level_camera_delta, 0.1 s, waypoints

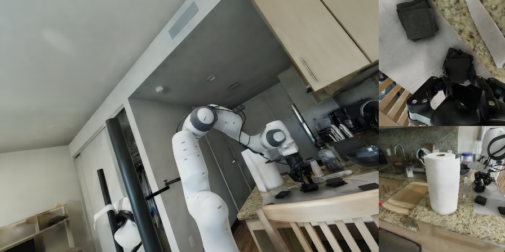R 504 314 809, 0 100 0, 98 1 21, 43. Camera 346, 9 -22 97, 93 38 0

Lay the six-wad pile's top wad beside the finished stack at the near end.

R489488499501500500489
